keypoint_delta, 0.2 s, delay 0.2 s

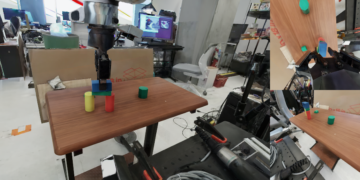R -90 176 431, 0 100 0, 32 0 -95, 48. Camera 274, 3 40 91, 100 -9 0

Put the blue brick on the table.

R500500500513500461487500538
